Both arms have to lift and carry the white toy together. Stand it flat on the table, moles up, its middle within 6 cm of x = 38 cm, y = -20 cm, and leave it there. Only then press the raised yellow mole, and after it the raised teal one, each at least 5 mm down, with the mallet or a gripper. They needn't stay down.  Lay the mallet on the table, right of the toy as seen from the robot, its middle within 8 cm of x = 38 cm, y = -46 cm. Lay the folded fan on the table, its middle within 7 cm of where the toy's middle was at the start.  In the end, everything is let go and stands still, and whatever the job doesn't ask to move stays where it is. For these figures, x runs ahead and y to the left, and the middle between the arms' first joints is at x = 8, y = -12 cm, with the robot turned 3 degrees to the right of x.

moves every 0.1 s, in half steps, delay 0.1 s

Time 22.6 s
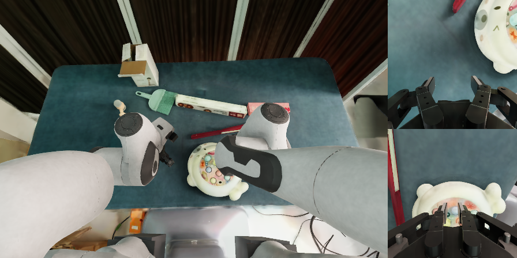C566 R540697307486599496528500404019e566553229 L472699311508599506578498437062e452553230

R455500497500502500489 L451498547496474503500
R455500497500502500493 L451498549496474503500
R457502497500500500489 L453500548496472503500
R459502499500500500494 L453500548496472501500
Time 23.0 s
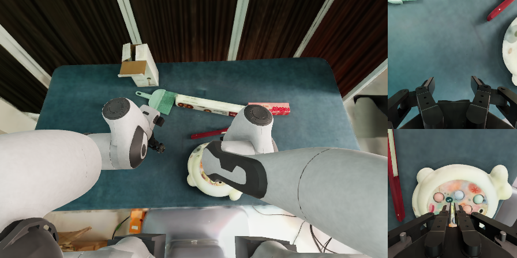C566 R530697306486599496528500404007e564554230 L462698321506600506589497455062e450554237

R474510500502502500494 L453500548496474501495
R486518500 L451498549496474501495
R498520500 L451500547496472503500
R500518502 L451500547496472503500
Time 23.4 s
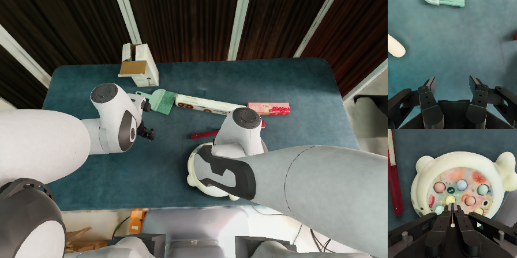C566 R525699305486599496528500404002e563554233 L451697331505600505597497475057e447556244

R501512504 L453500548496474503500
R500514502 L451500549496474501500
R500514502 L451500549494472501500
R500512502 L451500547494472503500
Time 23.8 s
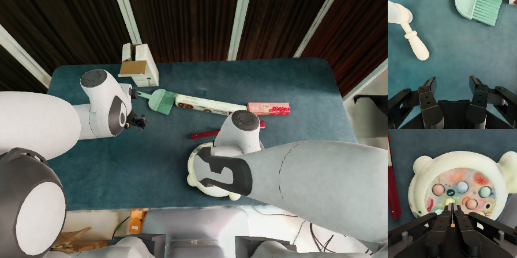C566 R525702305486599496528500404002e562555236 L441696341503600504600497495057e444558251

R500508502 L451498549496474503500
R500506502 L457500546496476503500
R500504502 L472502527498484500500
R500504502 L479502522498488500500
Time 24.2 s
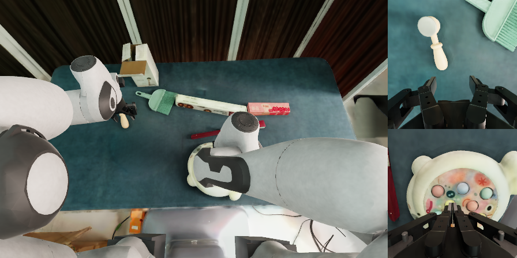C566 R525704305486599496528500404002e561555238 L432695350501600502599498514057e441561257

L481502519498486500500
L476502524498486500500
R500502502 L481504521498490500500
L488502512498492500500
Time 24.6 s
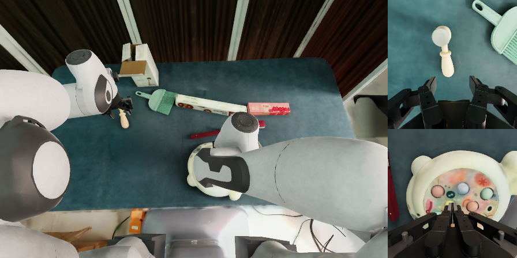C566 R525704305486599496528500404002e561555239 L428695355501600501597499523057e440562260

L489502510498494500500
L489502510498494500500
L489504510498494500500
R500502502 L489502510498494502500
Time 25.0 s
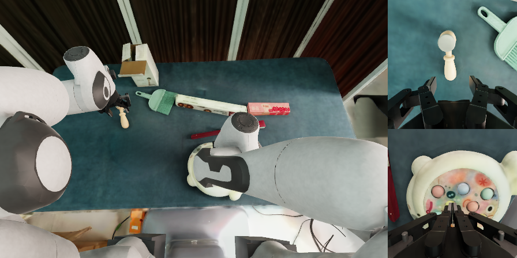C566 R525704305486599497528501404002e561556239 L425695357501600500596499528057e439563262

L489502510498494502500
L495504505
L498504502
L500504500
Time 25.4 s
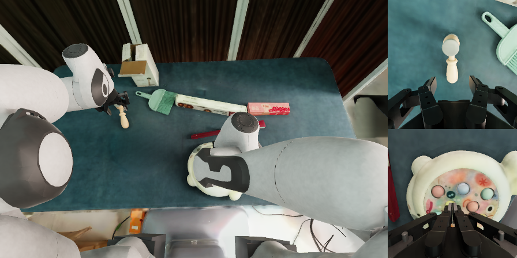C566 R525704305486599497527501404002e561556239 L424695359500600500595500531057e439564263

hold
hold
hold
hold
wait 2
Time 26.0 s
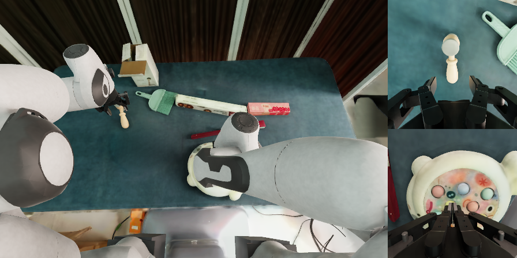C566 R525704305486599497527501404002e561555238 L424695358500600499595500531057e439565264

hold
R500492502 L500514500
R500482502 L500526500
R491468506 L500548500502498500500
R483460509 L500560500502496500500
R487474506 L500540498
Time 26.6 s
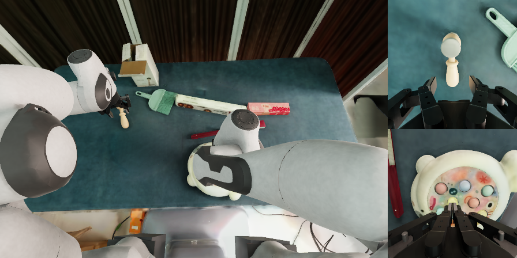C566 R523700307486599497528501404002e562555236 L424702358500600500595500532057e439567267

R481494509 L502532500500500498493
R478506514 L502526502500500498493
R471504519 L502540500
R484502511 L500528502
